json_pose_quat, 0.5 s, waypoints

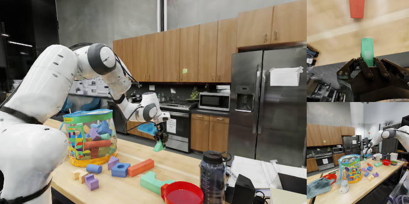R 719 -12 83, 28 -8 -96, 31 95 2, 31. Camera -173 -478 490, 86 50 -14, 50 -87 -3
{"arm": {"position": [0.719, -0.012, 0.083], "rotation": [0.146, 0.158, 0.976, -0.015], "gripper": 0.031}}

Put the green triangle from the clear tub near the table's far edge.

{"arm": {"position": [0.730, -0.012, 0.050], "rotation": [0.149, 0.158, 0.976, -0.024], "gripper": 0.000}}
